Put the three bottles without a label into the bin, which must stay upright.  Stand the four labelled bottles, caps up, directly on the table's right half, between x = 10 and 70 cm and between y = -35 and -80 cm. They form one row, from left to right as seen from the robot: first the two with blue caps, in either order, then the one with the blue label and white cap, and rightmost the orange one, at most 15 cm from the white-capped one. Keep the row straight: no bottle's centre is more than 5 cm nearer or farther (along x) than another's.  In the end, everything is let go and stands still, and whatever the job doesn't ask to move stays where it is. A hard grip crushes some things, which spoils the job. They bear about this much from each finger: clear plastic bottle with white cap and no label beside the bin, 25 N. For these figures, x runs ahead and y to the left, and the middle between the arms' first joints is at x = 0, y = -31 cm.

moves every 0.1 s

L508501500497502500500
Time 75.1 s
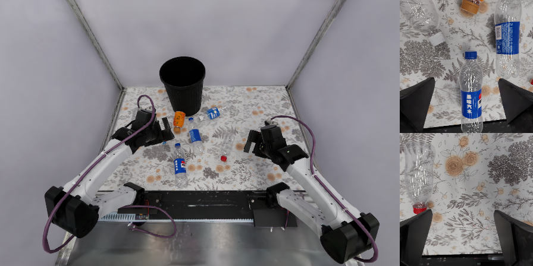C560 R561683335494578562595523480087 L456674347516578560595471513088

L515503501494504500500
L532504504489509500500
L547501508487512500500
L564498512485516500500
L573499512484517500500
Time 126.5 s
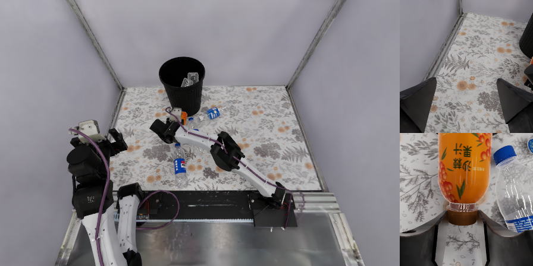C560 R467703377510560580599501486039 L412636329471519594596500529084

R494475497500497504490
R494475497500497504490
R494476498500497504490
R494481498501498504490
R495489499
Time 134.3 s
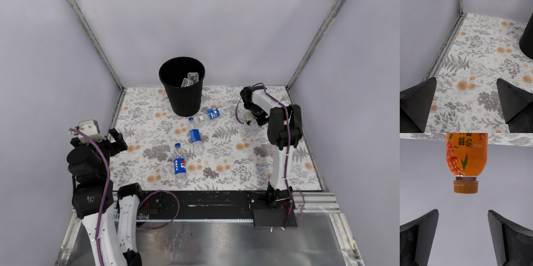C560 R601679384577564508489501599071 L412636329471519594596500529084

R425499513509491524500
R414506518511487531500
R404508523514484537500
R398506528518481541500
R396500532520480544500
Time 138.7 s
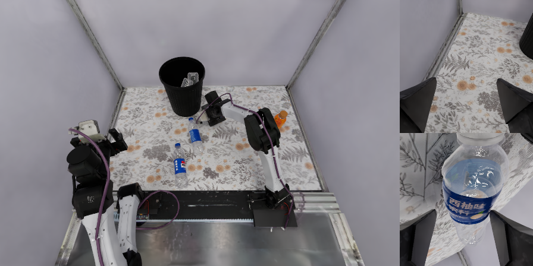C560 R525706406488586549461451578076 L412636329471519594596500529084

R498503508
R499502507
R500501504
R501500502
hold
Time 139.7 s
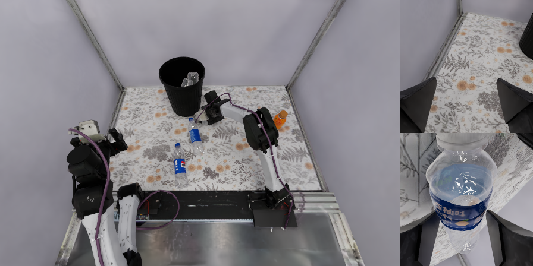C560 R524706408488586549461450577059 L412636329471519594596500529084

R500499500500500500464
R500500500500500500478
R500500500499500500478
R500500500499500500478
hold
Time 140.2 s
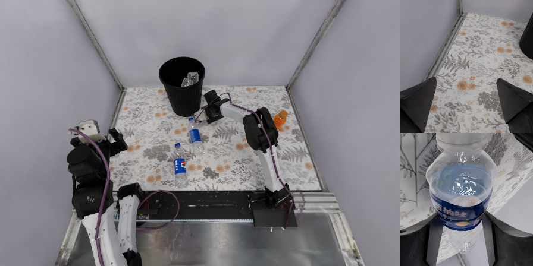C560 R523706408488586550461450577053 L412636329471519594596500529084

R500501498
R502495496
R504488495498501499490
R507473498502507503490
R508458502507512506490
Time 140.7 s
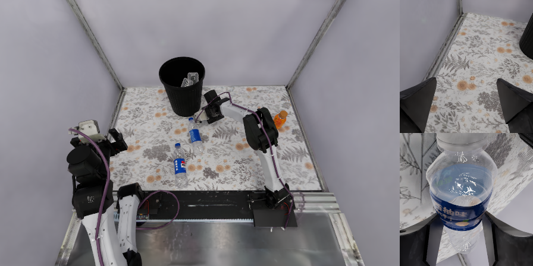C560 R524706407489587547461452579053 L412636329471519594596500529084

R510457502508512507490
R511455500509511507490
R510463500507509505490
R511476498505507503490
R510487499503506501490
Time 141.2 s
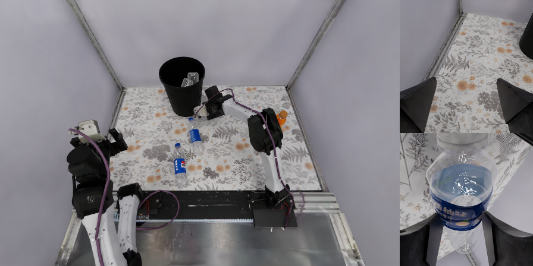C560 R524697407487584553470446579053 L412636329471519594596500529084

R510491498502505501490
R510490499502504501490
R509490499502504501490
R508490499503504501490
R506489501503503501490
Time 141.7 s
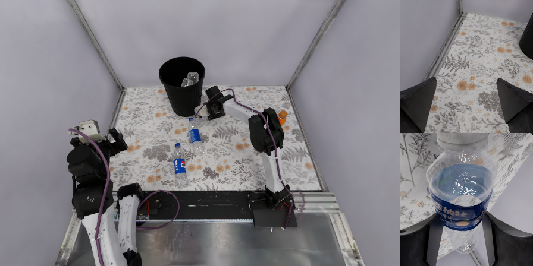C560 R526696406489584553472446580053 L412636329471519594596500529084

R503491502503502501490
R500495503
R499500502
R499502501
R499502500
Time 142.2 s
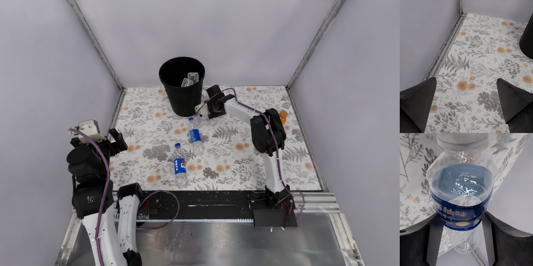C560 R527694407489582556474444578053 L412636329471519594596500529084

R499503500
R499503500
R500503500
R499502500
R500503499
R500502499
R500502499
R503498503503506503490
R506493506507512507490
R515486506513521512490
R523478505517528517490
R531467503522533521490
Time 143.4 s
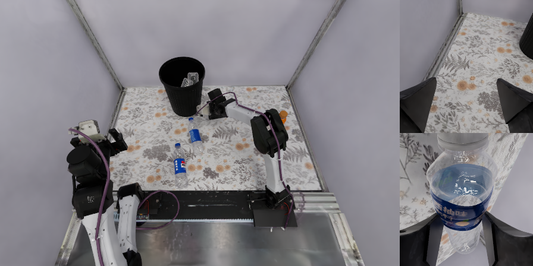C560 R531696406493578562492437578053 L412636329471519594596500529084

R534458505527536524490
R536457504529538526490
R536460503530538527490
R537464500530537528490
R538466498531536528490
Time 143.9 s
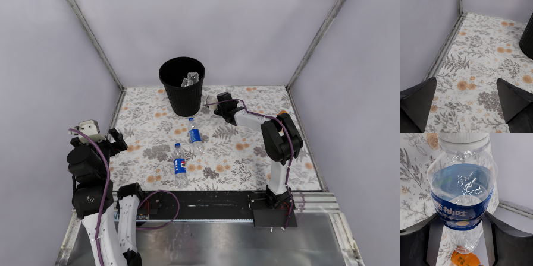C560 R543688404505560580533423555053 L412636329471519594596500529084

R540465497532536528490
R540463496534535529490
R540463494535534529490
R541464492535534529490
R541466490536533529490
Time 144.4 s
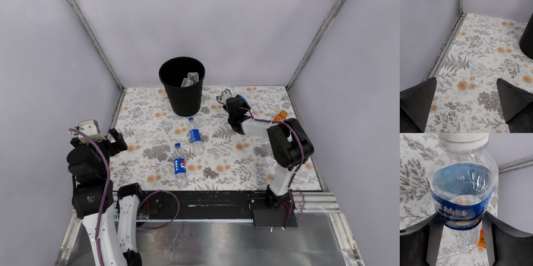C560 R558681400528534590570429505053 L412636329471519594596500529084

R541467489537533529490
R542471486537532529490
R542472485538531529490
R541475483537529528490
R540479482537528527490
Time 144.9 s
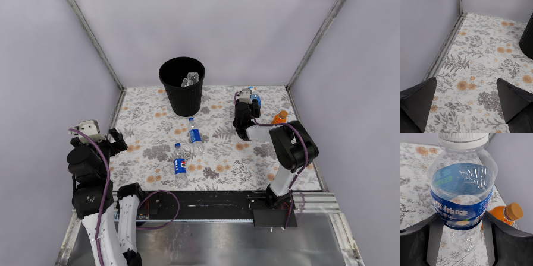C560 R571676395550515585580456460052 L412636329471519594596500529084

R535484483535525525490
R532490484533523523490
R527500487529519519490
R523510489524516516490
R515529493515511510490
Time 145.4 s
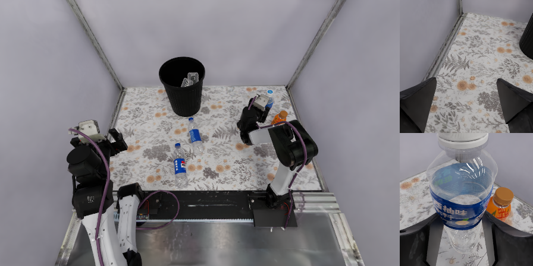C560 R583672390569500572572496431052 L412636329471519594596500529084

R509541496507507506490
R504543498503503503490
R502540499500502501490
R502530499
R501523499499501500490
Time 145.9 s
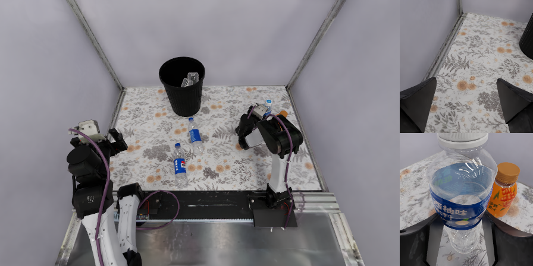C560 R585687389573500568568501427052 L412636329471519594596500529084

R501514499
R501510499
R501509499
R501510499
R501510499
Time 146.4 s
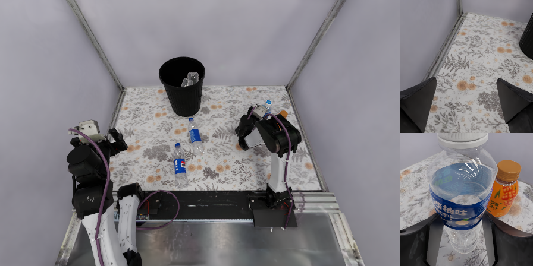C560 R585687389573500568568503427052 L412636329471519594596500529084

R501510498
R501509499
R501508499
R501506499
R501506499497500499490
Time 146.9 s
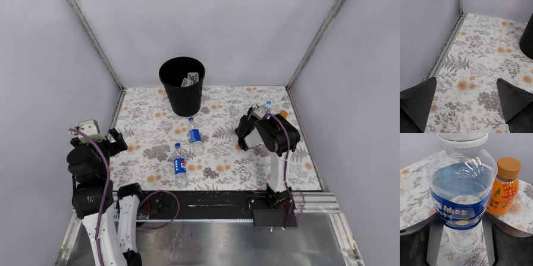C560 R585688389574500568568504426052 L412636329471519594596500529084

R501506499497500499490
R500505499497500499490
R500505499497500498490
R500505499497500498490
R500505499497500498490
R500505500497499498490
R500504500497499499490
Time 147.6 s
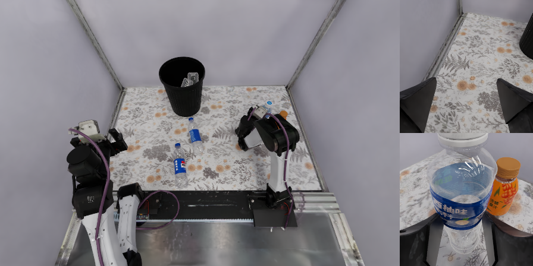C560 R585688389574499567567504426052 L412636329471519594596500529084

R499504500497499499490
R500504499497499499490
R500504499497499499490
R500504499497500499490
R500504499497500499490
R500503499
R500503499
R500503499
R500503499
R500503499497500499535
R500503499497500499535
R500503499498500499531
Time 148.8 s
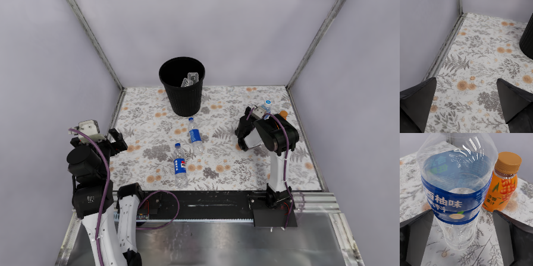C560 R586693388574503567567495426085 L412636329471519594596500529084

R499493502504500502500
R498484504509499503500
R498483505510499504500
R498483504510500504500
R494482495509502503500 L504506503495501496500
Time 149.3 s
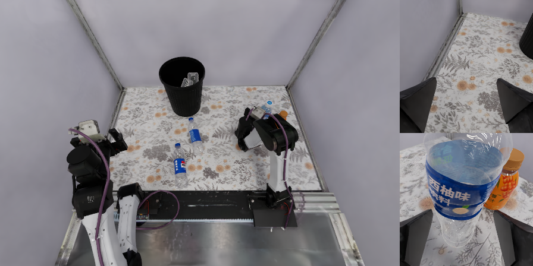C560 R586693388574503568568494427086 L412636329471519594596500529084

R490481485508505503500 L508513506491502493500
R476482473504503502500 L520523514482505487500
R463484465501500500500 L530530520476508483500
R460488464495493499500 L543534525470509482500
R466492465490489498500 L549538527467508482500
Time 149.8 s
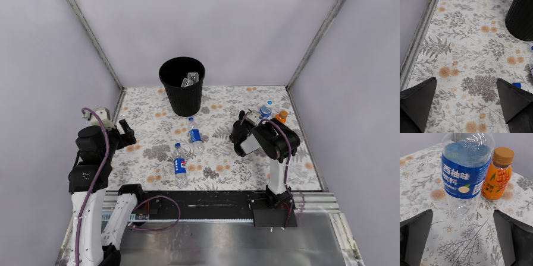C560 R575688379570503571571496430086 L422644338487545588598491518084

R483494466484486497500 L558540525466506485500
R491496467480482498500 L561539523466503488500
R498501467476479499500 L563537519468500492500
R500507467473476501500 L564536517470498494500
R502513465471475503500 L564535514473496497500
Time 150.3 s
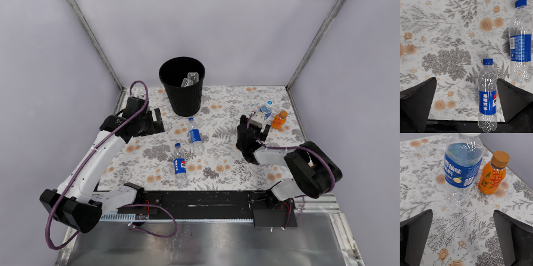C560 R572679368553516584585488449086 L449662351502580560598488513084

R505517462469475504500 L564535513474494499500
R507519456467476505500 L564537512475494501500
R506520451466475507500 L564538510476493503500
R503518442466474509500 L561539508479493503500
R501513437466473511500 L560539506481494504500
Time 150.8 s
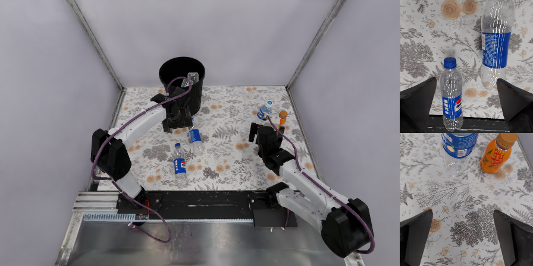C560 R577678352527544586596488476086 L477679361499594535598494519084

R498500437472475511500 L550534502484495503500
R496490438477476512500 L542529500486496503500
R495489445482481510500 L528519496489497502500
R495489452486484508500 L518511494491498502500
R494491467491488505500 L508504489493499502500
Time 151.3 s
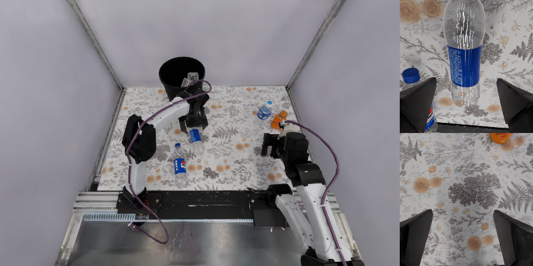C560 R580672333505560580600499494086 L492690367497597526597497523084

R495491477495492503500 L502499487494499502500
R495491488498494502500 L499498485494500502500
R495490495500496501500 L499497485495500502500
R497490500 L499497486495501502500
R498489502 L499498486495501503500
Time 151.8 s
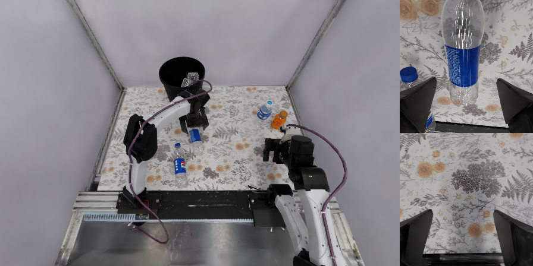C560 R579672327500564577600501499086 L492690366497597524597497523084

R499488503 L499498487496501502500
R499488504503498500500 L499499490497500502500
R499489504 L498501493497500502500
R500494503 L497501497
R500498502 L498500499
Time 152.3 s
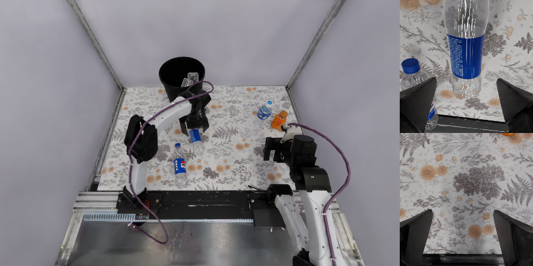C560 R579669328499562578600501501086 L492689363495598520597500523084

hold
L500501502
L500501502
L500501502
L500500502
L500500502
L500500502
L500500502
hold
L504509507502500498500
L508517513504501497500
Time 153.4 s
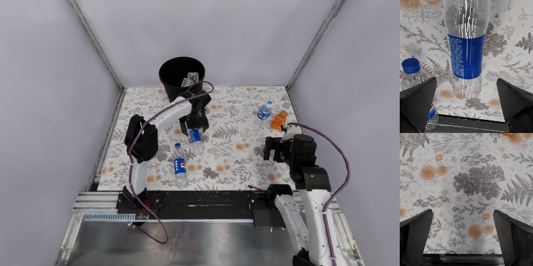C560 R579669328499562578600501501086 L493690363495598521597500523084

L507533514503501497500
L503546510
L498549504499501501500
L496545503
L496531504500501501500
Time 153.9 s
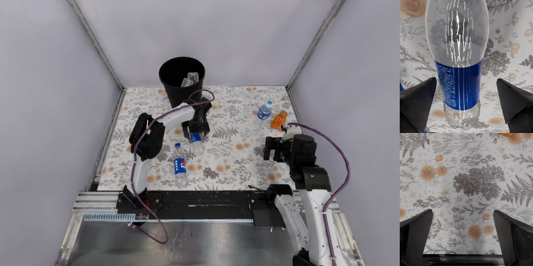C560 R579669328499562578600501501086 L494704365495598520597500523084

L495522503500501501500
L495515503
L494513502
L493512501499500501482
L492511500499500501482
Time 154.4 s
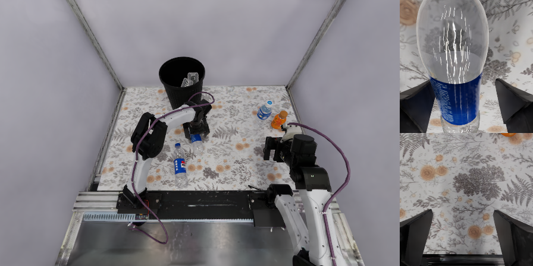C560 R579669328499562578600501501086 L494708366496598521597499523073

L492510499499501501460
L492509498499501501472
L491498496498501502470
L488489493497500504479
L495476496501501503479
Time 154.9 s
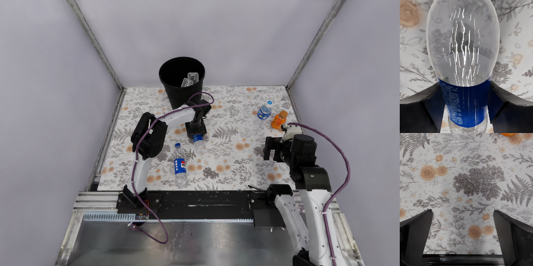C560 R579669328499562578600501501086 L494708366495598520597500523050

L502464500506503501479
L508461502509504499490
L510462502511504498490
L508466500509504499490
L505471501508503499490
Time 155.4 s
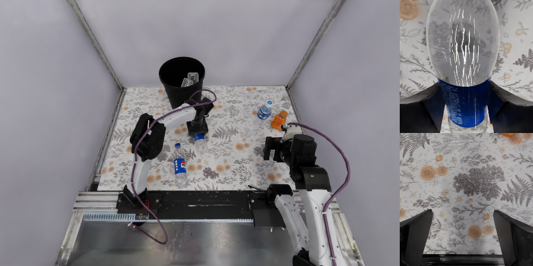C560 R579669328499562578600501501086 L496702365497597524598499520050

L501476503506502500490
L497480503506501500490
L498480503505501500490
L498480503505501500490
L498482502505501500490
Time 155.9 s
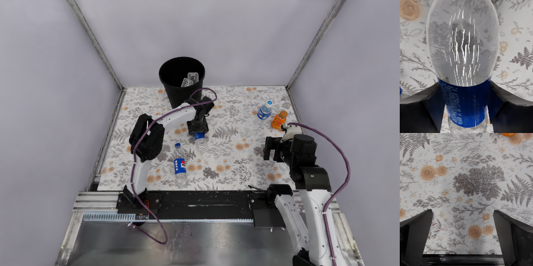C560 R579669328499562578600501501086 L496700366496596527598498520050

L499486501504501499490
L500493500
hold
L500507498
L500508498
